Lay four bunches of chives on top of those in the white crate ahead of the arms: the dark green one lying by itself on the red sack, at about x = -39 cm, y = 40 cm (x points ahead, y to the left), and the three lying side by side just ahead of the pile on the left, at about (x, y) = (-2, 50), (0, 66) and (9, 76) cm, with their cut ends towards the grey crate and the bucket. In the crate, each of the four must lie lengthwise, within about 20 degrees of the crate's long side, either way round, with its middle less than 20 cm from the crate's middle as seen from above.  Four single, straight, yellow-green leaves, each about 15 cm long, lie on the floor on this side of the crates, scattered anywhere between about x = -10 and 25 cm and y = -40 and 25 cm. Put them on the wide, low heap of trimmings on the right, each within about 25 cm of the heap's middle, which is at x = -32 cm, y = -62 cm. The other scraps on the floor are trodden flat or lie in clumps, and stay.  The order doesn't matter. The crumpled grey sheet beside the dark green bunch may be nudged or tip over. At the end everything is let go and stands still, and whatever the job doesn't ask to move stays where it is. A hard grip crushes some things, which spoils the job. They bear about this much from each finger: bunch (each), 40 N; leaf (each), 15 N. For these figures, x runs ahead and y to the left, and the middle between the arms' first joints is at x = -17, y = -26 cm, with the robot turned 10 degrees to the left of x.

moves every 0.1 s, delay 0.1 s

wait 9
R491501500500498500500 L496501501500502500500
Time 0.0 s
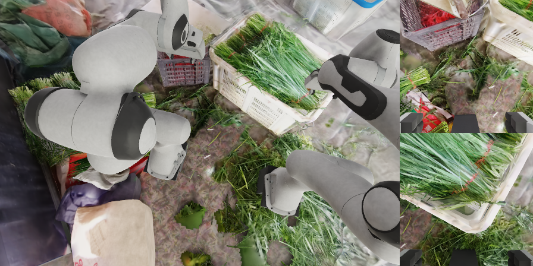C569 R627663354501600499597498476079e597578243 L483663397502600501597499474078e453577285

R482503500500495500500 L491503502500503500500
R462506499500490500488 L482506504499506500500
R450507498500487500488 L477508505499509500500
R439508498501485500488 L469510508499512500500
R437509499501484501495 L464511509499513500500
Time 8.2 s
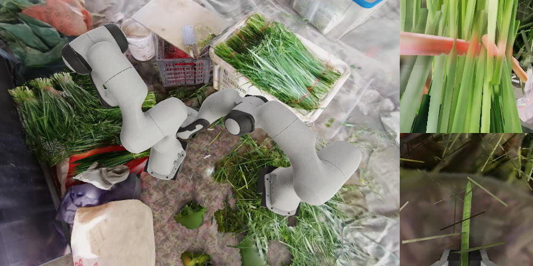C569 R462788371489599500501500600007e549664332 L392778408501600493517493402062e412625376

hold
hold
R500494500 L500491500
R500487500 L500483500
R500474499 L500468501
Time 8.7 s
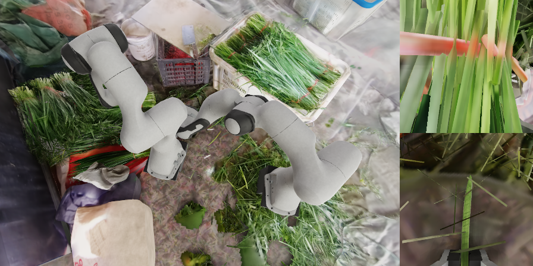C569 R462787371488599500501500600007e549663333 L392776408501600493517493402062e413623375

R500465498 L500460502
R501470498 L501464501
R502480499 L501472500
R501493499 L501489501
R500498499 L500497502
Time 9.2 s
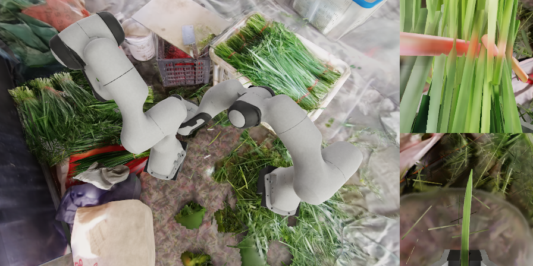C569 R462775371488599500501500600007e550652335 L391760408501600493517493402062e416610369

L500501502
L500501502
L500500503
L499500503
hold
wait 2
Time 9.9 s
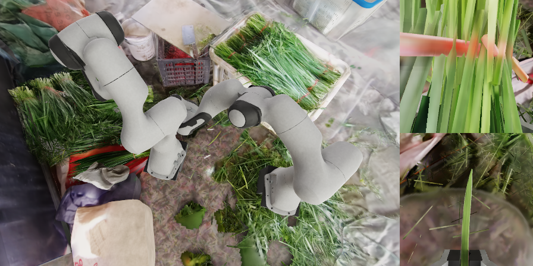C569 R462775371488599500501500600007e550651335 L391760408501600493517493402062e416609369

hold
hold
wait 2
R500493499 L501490500
R500485499 L501480501
R507472498 L503458502
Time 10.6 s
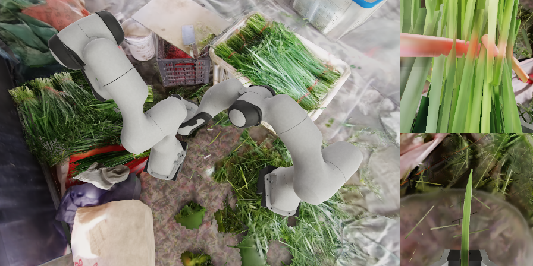C569 R462772371488599500501500600007e551646335 L392757409501600493517493402062e418605366

R514465496500499500500 L504443502
R531466489500496499500 L507433503
R543471483499495498500 L510431503
R552481479499494498500 L516433505
R553485481500493499500 L519434505500501500500e537464460
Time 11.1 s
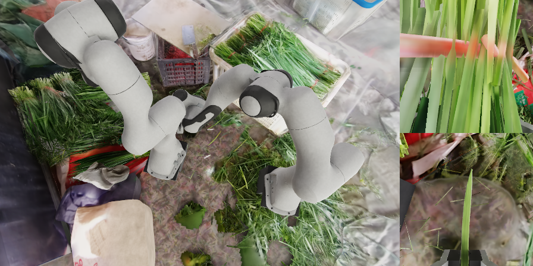C569 R475758366492600500496500600007e557628336 L394728411501600493517493402062e429587353

R553488480500493499500 L526436506e542469462
R552487480500494499500 L529438505501501500500
R550486479500494498500 L538443507502502499500
R550486476501493498500 L543446508502503500500
R546487470501492498500 L549452509501503500500
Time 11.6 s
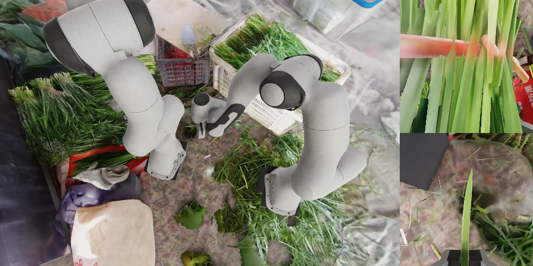C569 R503751356496600499484500599007e568610334 L410696416501600495514495401062e452573335

R543487466501492498500 L552456509502503500500
R535488459501492498500 L557464509502503500500
R528489454501492498500 L559468509503503501500
R517491448501493498500 L562474510503503500500
R510492447501493497500 L563477510503503500500e511501478
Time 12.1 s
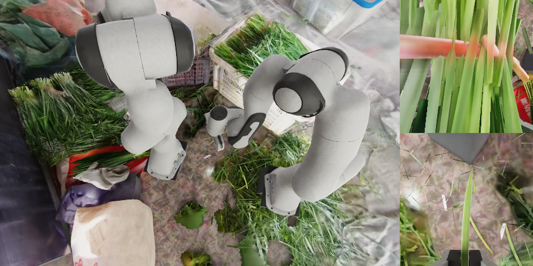C569 R522745335501600500469501595007e570597323 L439676421500600499507499400062e471571320

R500494446501493498500 L563480509502503500500e505501483
R494496446501493498500 L563481510502504500500
R491498447502493498500 L563482510502505500500
R490498447502494498500 L565484509503505500500
R492498446502494498500 L566487509503505500500
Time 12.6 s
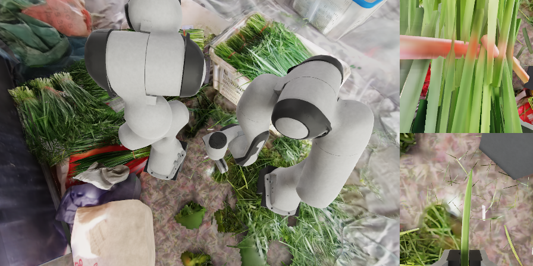C569 R522743305505600502456501590007e562591308 L474666427500600503498503400062e476572314

R494498446501494498500 L566489509503506500500
R497498446501494498500 L566491510502507500500
R497498446502494498500 L566493510502507500500
R500499445502494498500 L566495510503507500500
R502499444502494498500 L567496510503508500500
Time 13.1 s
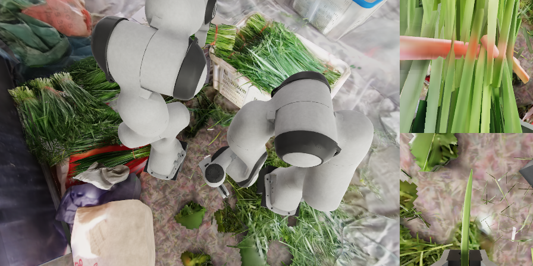C569 R520742276508600505445500584007e556590294 L509662430501600508484508402062e477572318

R504499445501494498500 L568499509502508500500e489501539
R506500445501494498500 L567500510502509499500
R508501445501494498500 L567502510503510499500
R510501445502494498500 L567503509503509499500
R513501446502494498500 L569503508502509500500
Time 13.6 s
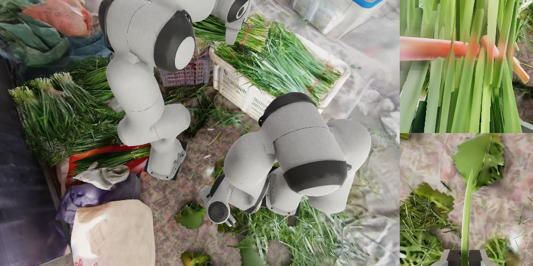C569 R525741247511599509435500576007e552590281 L545662434505599512467513407062e473575339

R516501447502494498500 L569504508502510500500
R523502449502494497500 L567503509502510500500e521528547
R527502452502493497500 L567502508503509499500
R534502457502493498500 L569502508503509500500
R539503462502493498500 L569503509502510500500
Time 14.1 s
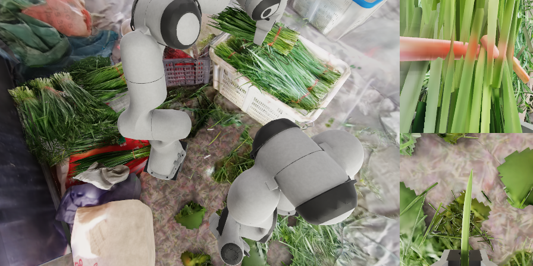C569 R538742221513598514426500567007e550593267 L581665436509599514449516415062e480588363

R546503471502493498500 L568507510502510499500
R549504477501494498500 L569507510502510499500
R552504484501494499500 L560522510502508500500
R554505486501494499500e508502472 L553537512501506500500
R551514489502495499500 L532551513501503499500
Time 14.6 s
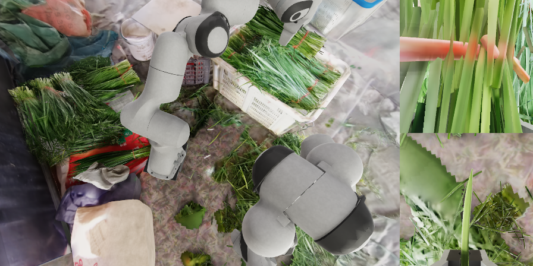C569 R564743209514597520418500557007e551595254 L615673440513598514435519426062e502611374

R548523490501495499500 L517552513
R531535496500497499500 L506539509
R516539500500499499500 L506530506
R502531501 L505522502
R501522500 L503518501
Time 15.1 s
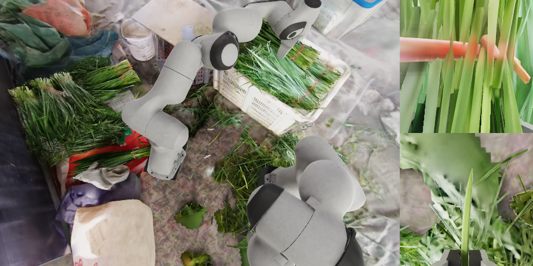C569 R582758207514596523415500552007e550606238 L622697444513598514434519427062e512629376

R499509499 L501509501
R500503499 L500506500
L500505500
L500504500
L500504500
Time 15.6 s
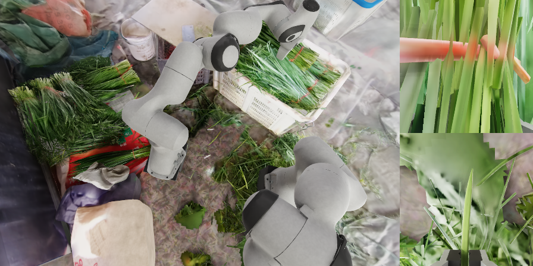C569 R582761207514596523414500552007e549610235 L622698444514598514434520427062e513631376

L500504500
L500504500
L500503500
hold
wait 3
R500500500500500500512 L500500500500500500517
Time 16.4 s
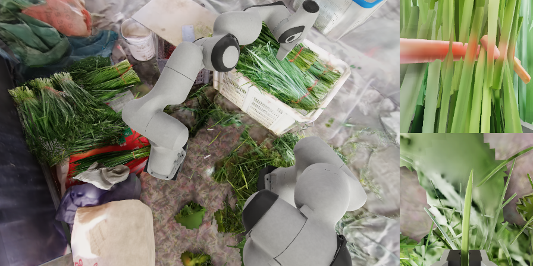C569 R582761207514596522414500552007e549610235 L622699444514598515434520427062e513631376

R500500500500500500512 L500500500500500500517
R500500500500500500507 L499501499500500501513
L498503498
L498502498
L498502498
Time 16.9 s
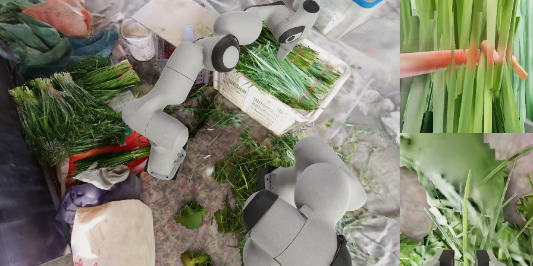C569 R582761207514596522414500552019e549610235 L623698445514598516434521428074e513631376

R500496499 L497492496
R499491499 L495483495
R497481498 L491460491
R495474499 L489442491
R487468500 L473438492500496500500
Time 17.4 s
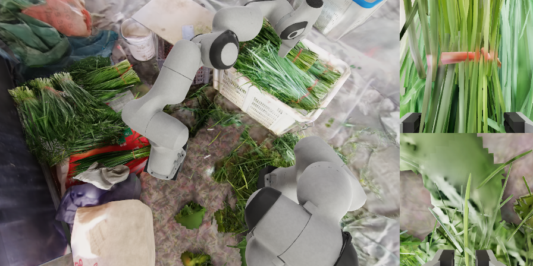C569 R581755206514597522415500552019e550605239 L620685442513598516434521427075e508622375

R480467502 L459447494500493499500
R468474506500501500500 L440470499500489498500
R463482509500502500500 L432484502500486498500
R460491510 L430494502501485499500
R459494510500501500500 L433492501502485498500e463456470
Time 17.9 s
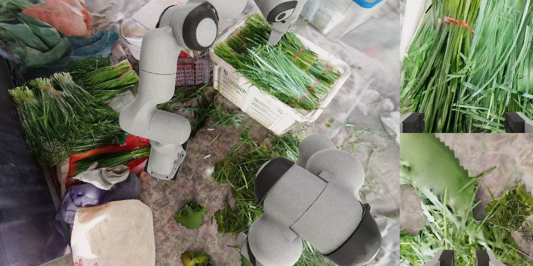C569 R564744208514597521416500554019e552595252 L591670443510597520453522415075e488597369

R458496511500502500500 L432489501502485499500e468459463
R459497513500502500500 L430489501502485499500
R460497519500502500500 L431491502502485499500
R462497522 L433492503502485499500
R467497528500502500500 L433492502502485499500
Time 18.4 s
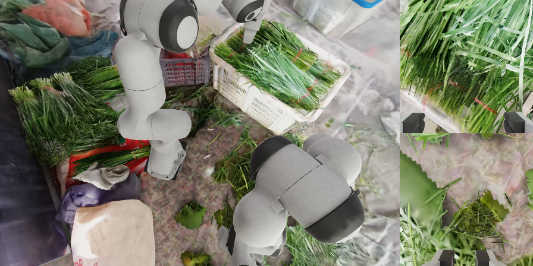C569 R545742214514597520418500557019e550594262 L558666445506597525477526406076e475581354

R469497531500503501500 L434490502502485499500
R474498536 L432491502502485500500
R477498537499501500500 L433492502502485500500
R482499540499502500500 L433493500502484500500
R484499542 L433494497502483500500
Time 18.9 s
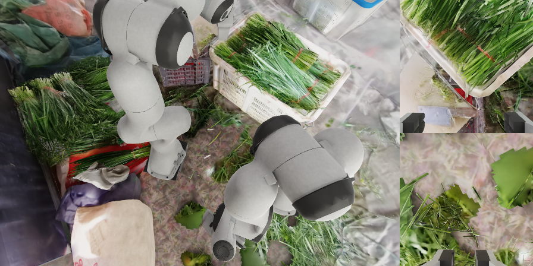C569 R529742231515597519420500560019e550592272 L522662447498596529506529405076e471573335

R488499543500501501500 L433494494502482500500
R489498542499502501500 L434494492502481500500
R491499543 L433495490502480501500
R493499545499502500500 L433496488502479501500
R495500545 L435497485502478501500
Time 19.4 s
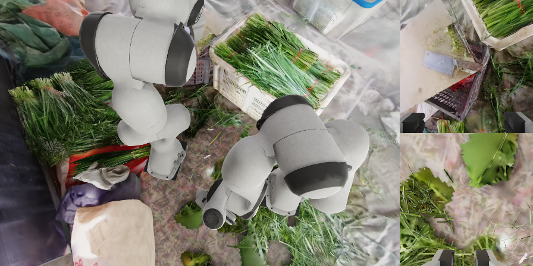C569 R523742254515597517423501563019e552591282 L486660444486595529540532414076e472571320

R496499543500501501500 L435498483502478501500
R498499543500502501500 L436498480502477502500
R499500544 L436499478502476502500
R501500545499501500500 L436499475501475503500e501501487
R501500545499502501500 L437500474501475503500e501501490
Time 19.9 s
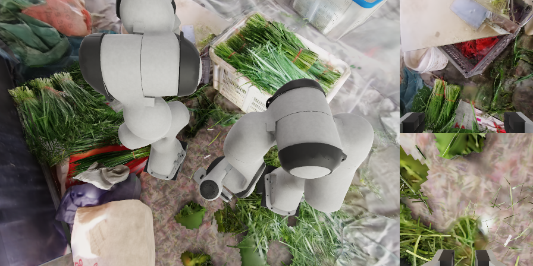C569 R520742277515598516425501566019e555590291 L451660434473593523572536441076e474572312

R503500544 L438500473501474503500
R504500544500501501500 L439501473501474502500
R505500543500502500500 L439502470500474503500
R506500543 L439503470500473503500
R508501543500501500500 L442505467500471503500
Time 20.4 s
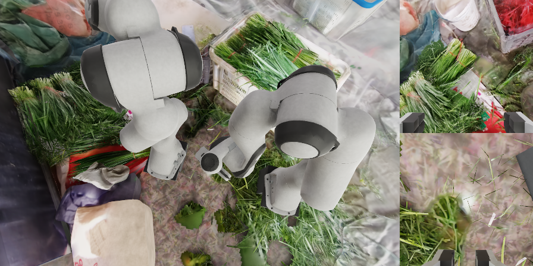C569 R522742300515598515428500569019e559590300 L417661419461592507590540483076e475572311

R508502543499502501500 L444507466500470502500
R510502543 L447511462499469502500
R510502543499501501500 L449513460499469502500
R511502542500502501500 L454516456499467501500
R511503541 L457518453499466501500
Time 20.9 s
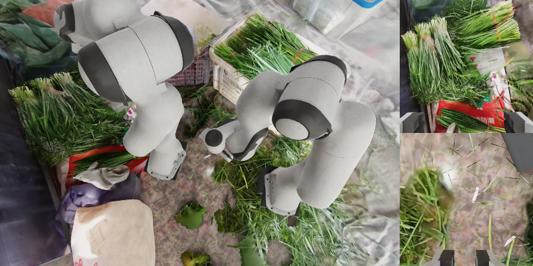C569 R526743323514598514430500571019e564591309 L389667397461591483583542536076e471571317

R510504542500501500500 L463522450499466501500
R509504543499502500500 L467524449499466501500
R509506542e512510524 L475528446499466501500
R508507542499502500500 L478529445499466500500
R506510541499502500500 L484533446500467500500
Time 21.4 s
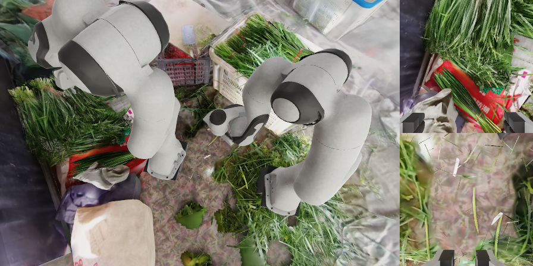C569 R531745345514598513433500574019e568595319 L372681369480590461543544579076e459571323

R504511541499502500500 L487536447500468500500
R501517538499502500500 L495543451500472500500
R499521538500502501500 L500547455500475501500
R495528533 L508553462500479501500
R493532530500501500500 L513555466500483500500
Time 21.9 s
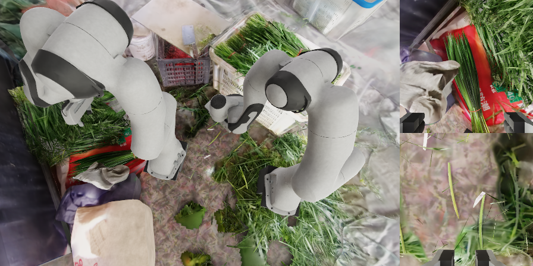C569 R532753366514598512435500576019e570605331 L369703342503590456495544590076e442574325

R494538521 L521558475500489500500
R496541515499501500500 L524558480500493501500
R500542508 L529558487500496501500
R502540506 L531558489e458528522
R504532504 L529554492e461532529
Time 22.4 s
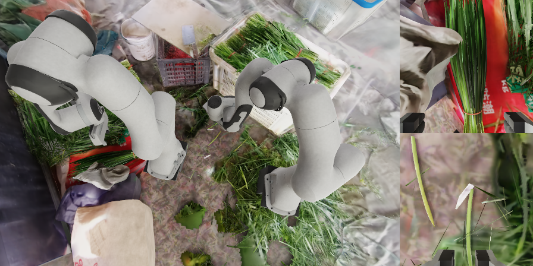C569 R530773374514599510437501577019e565623340 L383734330511590457480544587076e420583328

R503527504 L528550494
R503517504 L518535496
R502512504 L510524495
R501505501 L501508499
hold
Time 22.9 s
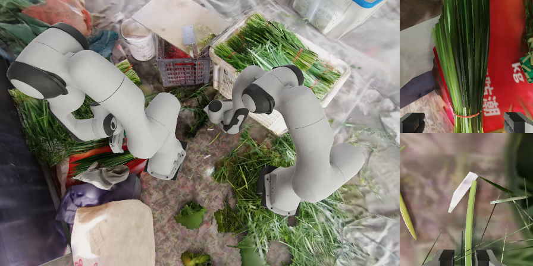C569 R532784375514599510437501577019e563634342 L395754327511590457480544587076e405597339

L497498501
L498499500
hold
hold
hold
